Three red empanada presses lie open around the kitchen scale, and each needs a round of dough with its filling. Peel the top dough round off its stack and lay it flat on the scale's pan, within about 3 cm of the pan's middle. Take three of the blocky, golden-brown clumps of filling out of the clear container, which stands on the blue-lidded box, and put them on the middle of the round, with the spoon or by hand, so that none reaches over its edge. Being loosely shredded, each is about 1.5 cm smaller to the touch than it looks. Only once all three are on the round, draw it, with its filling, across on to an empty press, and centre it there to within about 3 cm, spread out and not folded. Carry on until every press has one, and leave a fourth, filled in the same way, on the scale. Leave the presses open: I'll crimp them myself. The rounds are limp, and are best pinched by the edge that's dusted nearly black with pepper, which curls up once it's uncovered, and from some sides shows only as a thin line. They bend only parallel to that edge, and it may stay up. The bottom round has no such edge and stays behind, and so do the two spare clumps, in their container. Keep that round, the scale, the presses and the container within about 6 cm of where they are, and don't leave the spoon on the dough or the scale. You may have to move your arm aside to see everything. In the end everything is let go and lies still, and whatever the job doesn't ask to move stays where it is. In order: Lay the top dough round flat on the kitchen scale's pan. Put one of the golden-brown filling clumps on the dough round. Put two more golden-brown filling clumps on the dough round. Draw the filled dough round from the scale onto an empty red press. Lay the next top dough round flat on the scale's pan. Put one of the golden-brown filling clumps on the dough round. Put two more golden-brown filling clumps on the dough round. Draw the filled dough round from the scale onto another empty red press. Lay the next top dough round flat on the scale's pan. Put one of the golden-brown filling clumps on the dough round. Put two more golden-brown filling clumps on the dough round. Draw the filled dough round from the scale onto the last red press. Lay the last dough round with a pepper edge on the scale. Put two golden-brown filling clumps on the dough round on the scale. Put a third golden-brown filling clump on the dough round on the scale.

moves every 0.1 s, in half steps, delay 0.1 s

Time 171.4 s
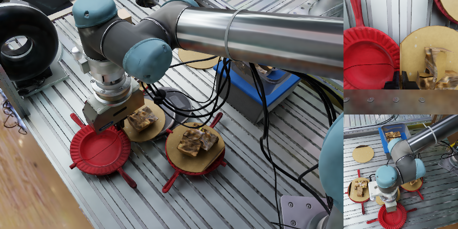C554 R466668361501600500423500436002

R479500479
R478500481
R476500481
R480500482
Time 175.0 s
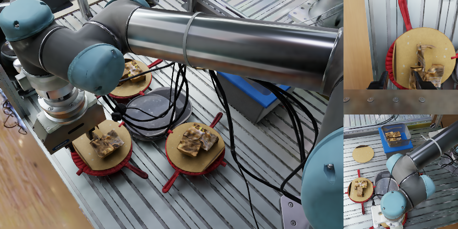C554 R446658344500600500424500435042

R529458537
R512480518
hold
hold
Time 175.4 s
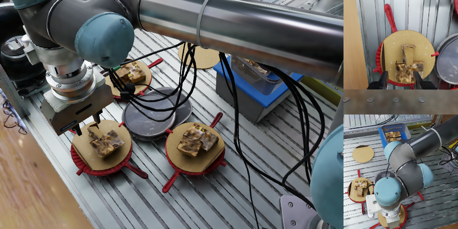C554 R450652350501600499424500435042

hold
R505500520
R518506569
R541516641
R573528710
R612536758
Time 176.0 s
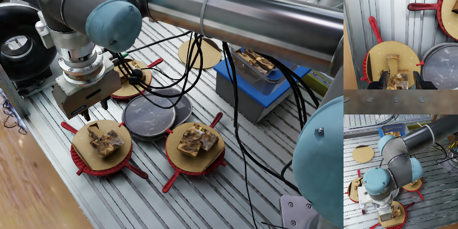C554 R455653366501600500424500435042

R652542786
R608530684
R635532684500502500500
R678536700
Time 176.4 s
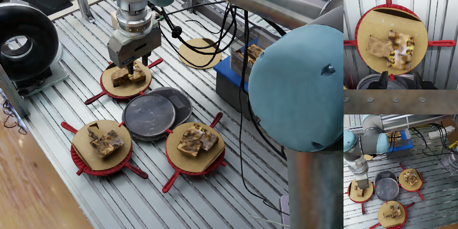C554 R477659409501600500424500435042

R659532674
R662532648
R684534644
R662530625
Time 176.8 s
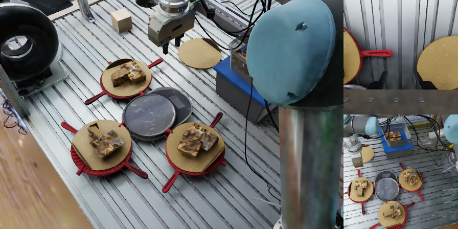C554 R507665440501600500424500436042

R639526589
R625522573
R628522570
R554510528
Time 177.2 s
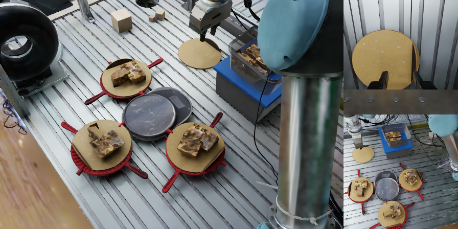C554 R536669459501600500423500436042

R513504506
hold
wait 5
R499512502
R499524504
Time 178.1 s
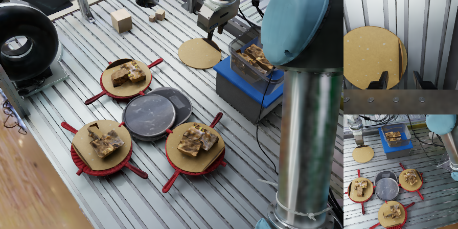C554 R540670461501600500423500436042

R497522503
R498524501
R498526499
R498522499
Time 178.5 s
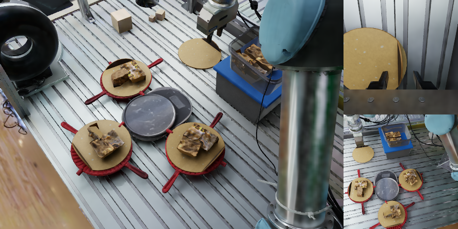C554 R540674462501600500423500436042

R498520499
R498522499
R499522498
R499516498
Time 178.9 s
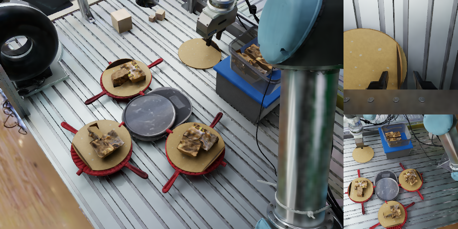C554 R540678462501600500423500436042

R499508498500500500460
R499504498500500500460
R499502498500500500472
R498500499500500500491
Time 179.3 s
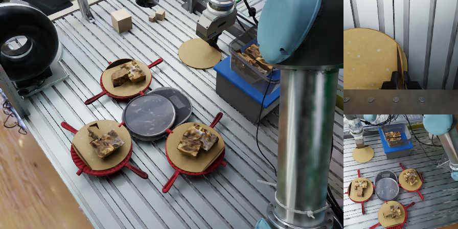C554 R540680462501600500423500436005

hold
hold
hold
R487470488
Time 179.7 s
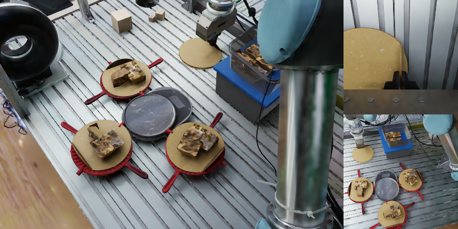C554 R540680462500600500423500436002

R474442476
R460412466
R456406465
R454400464
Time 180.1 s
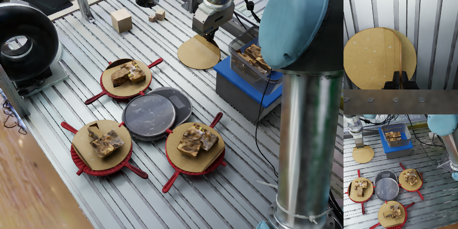C554 R535670457501600499423500436002

R454400464
R458396465
R463394469
R474390476
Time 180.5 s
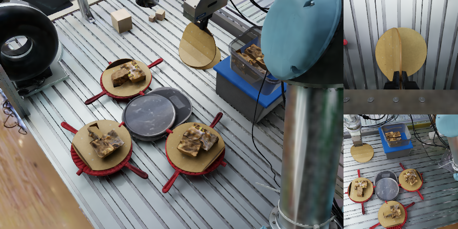C554 R527651450501600499423500436002

R482388482
R476398466
R465410446
R473448457
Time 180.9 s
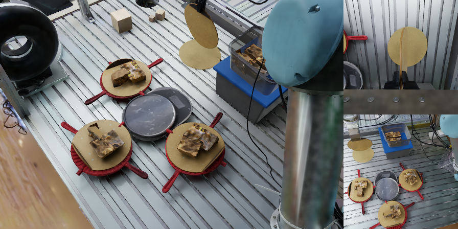C554 R522632445501600499423500436002

R488476484
hold
hold
hold
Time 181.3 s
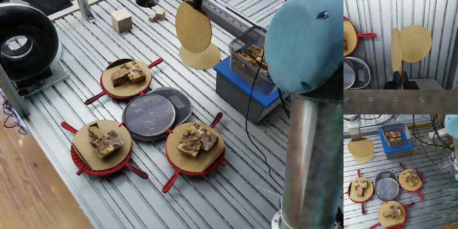C554 R519628441501600500423500436002

hold
hold
hold
hold
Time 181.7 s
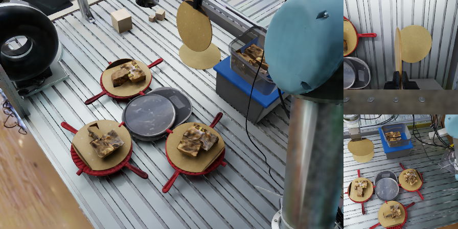C554 R519628441501600500423500436002

hold
hold
hold
hold
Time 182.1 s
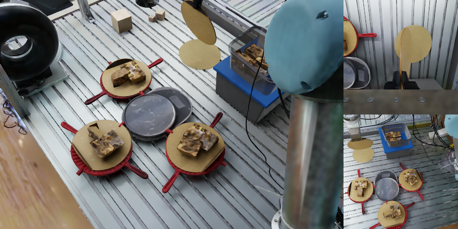C554 R519628441501600500423500436002

hold
hold
hold
hold
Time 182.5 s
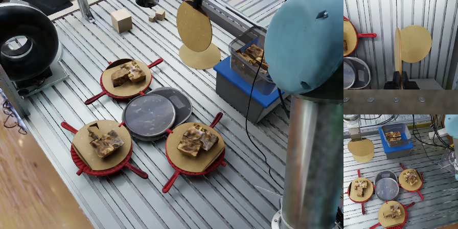C554 R519628441501600500423500436002

hold
hold
hold
hold
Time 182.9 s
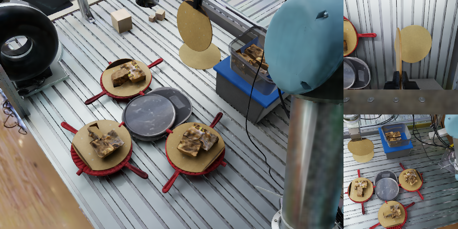C554 R519628441501600500423500436002

hold
hold
hold
hold
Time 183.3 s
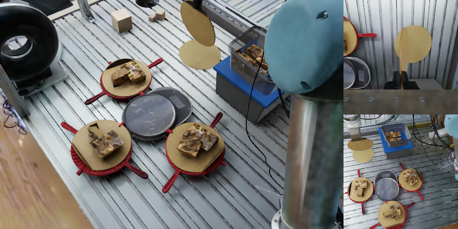C554 R519628441501600500423500436002

hold
hold
hold
hold
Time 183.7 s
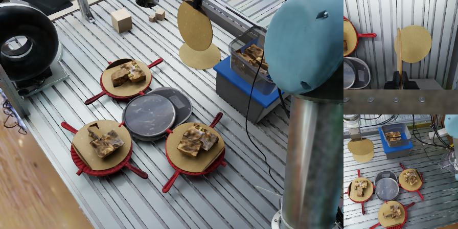C554 R519628441501600500423500436002

hold
hold
hold
hold
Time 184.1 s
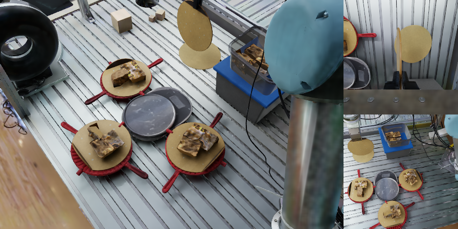C554 R519628441501600500423500436002

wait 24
R478498481
R424496433
R353492358
R306488289
R369490346
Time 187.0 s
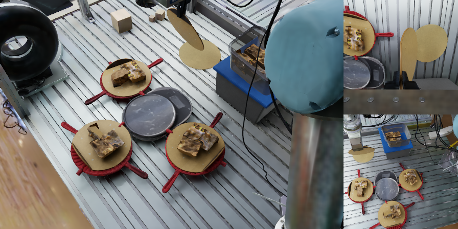C554 R502627425501600499423500436002

R376492321
R378496286
R394496310
R427496332
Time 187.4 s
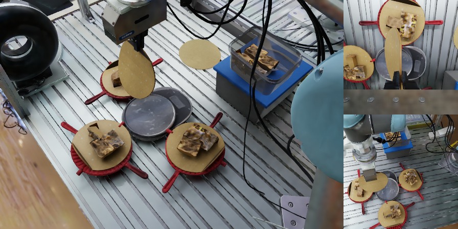C554 R478626389501600500423500436002

R444500345
R447500342
R478498429
R495498482
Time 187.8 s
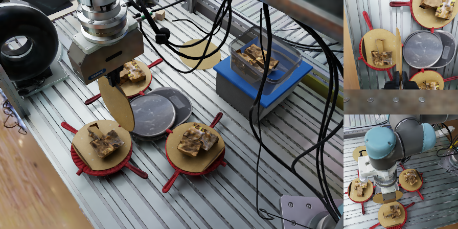C554 R468626363501600500423500436002

hold
hold
hold
hold
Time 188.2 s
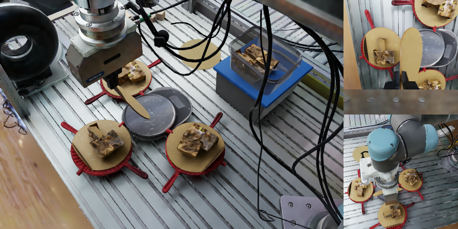C554 R467626362501600500423500436002

hold
hold
hold
hold
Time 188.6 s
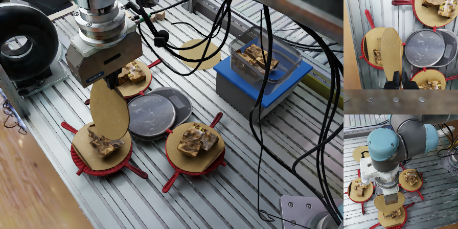C554 R467626362501600500423500436002

hold
hold
R504512501
R505524504
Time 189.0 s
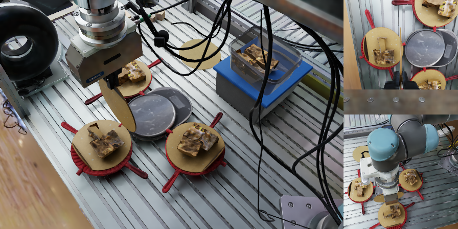C554 R467626362501600500423500436002

R507528506
R510524509
R511524512
R511524512
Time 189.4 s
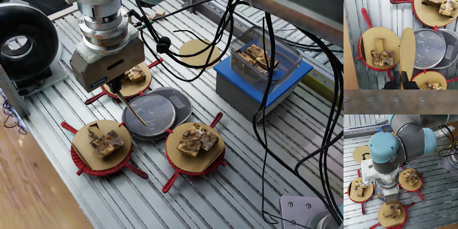C554 R469631363501600500423500436002

R515522515
R518520516
R518516516
R520514516
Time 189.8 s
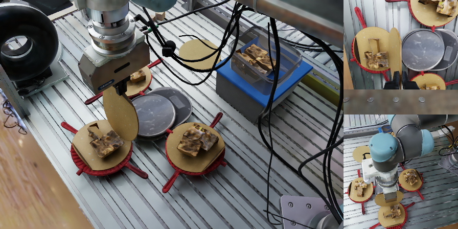C554 R471635365501600500423500436002

R522512519
R522510519
R519510520
R521512521
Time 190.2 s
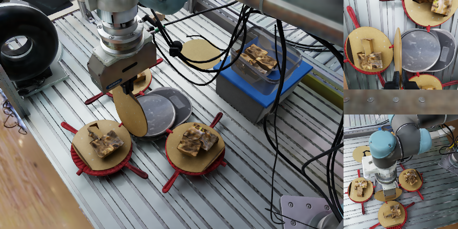C554 R475637368501600500423500436002

R522512519
R520512518
R520514518
R520516518
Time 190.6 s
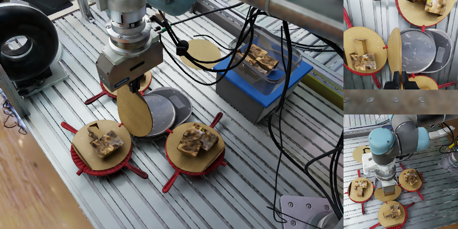C554 R478640371501600500423500436002

R520516516
R520518518
R518518516
R517518515
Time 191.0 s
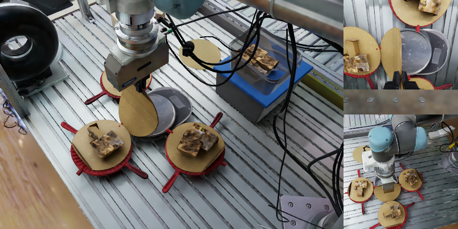C554 R482643374501600500423500436002

R518518516
R517520515
R517520515
R517522515
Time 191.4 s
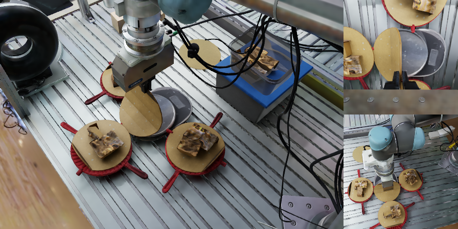C554 R485646376501600500423500436002

R517520515
R517522515
R517522515
R517522513
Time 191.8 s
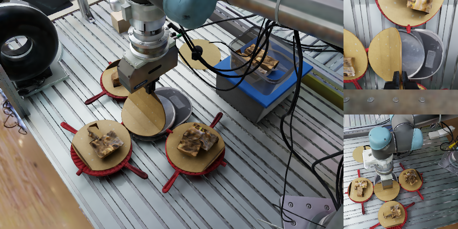C554 R487650378500600500423500436002

R515522513
R515524515
R513524514
R515526513
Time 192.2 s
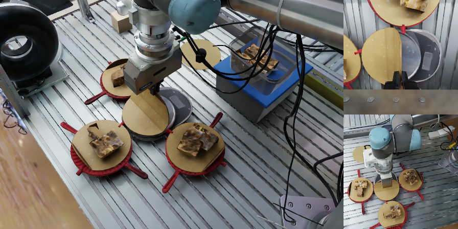C554 R490654381500600500423500436002

R515528513
R515526513
R513526512
R513528512
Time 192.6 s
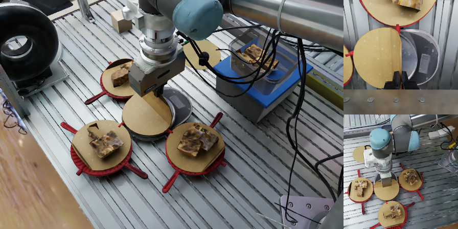C554 R492658383500600500423500436002

R513528512
R514528510
R514528510
R512526510
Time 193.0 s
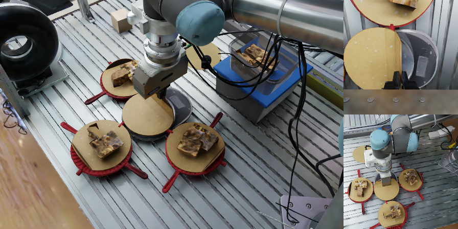C554 R494663384500600500423500436002

R511526512
R513528512
R513530512
R512528510
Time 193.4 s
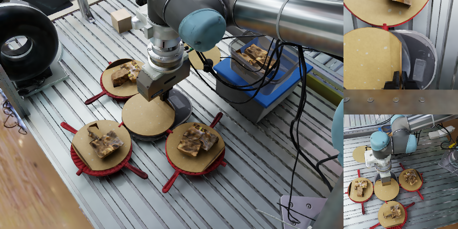C554 R496667386500600500423500436002

R507518506500500500528
R505510504500500500528
R502504501500500500519
hold
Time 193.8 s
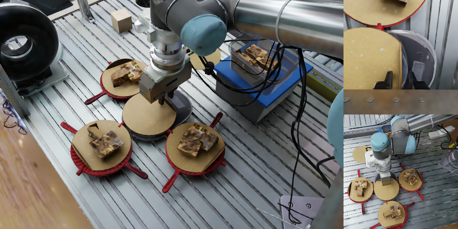C554 R497670387500600500424500436027

hold
hold
hold
R503468503
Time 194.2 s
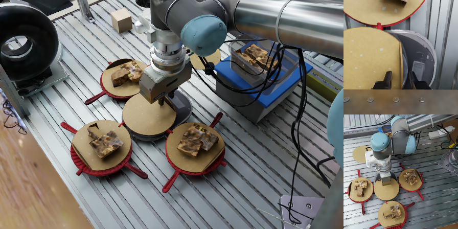C554 R498670387500600500423500436029

R508434502
R529408508500500500540
R551410510500498500540
R572416516500498500540
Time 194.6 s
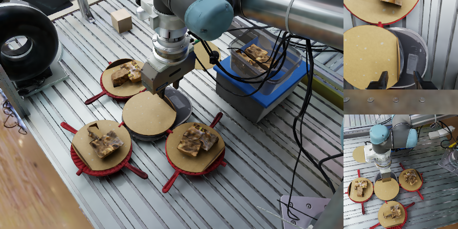C554 R501659388501600500424500436052

R581422517502498501523
R584426518502498501510
R584426518
R584426518
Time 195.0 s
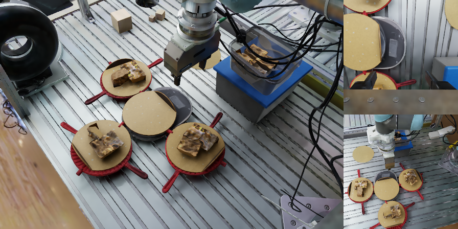C554 R516645390500600500424500434084

R584424518500498500500
R585426516
R585426516
R553454511
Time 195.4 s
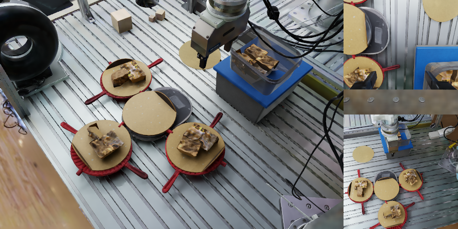C554 R531632394500600500425500434084

R521478506
hold
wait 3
R537498510
R618498531
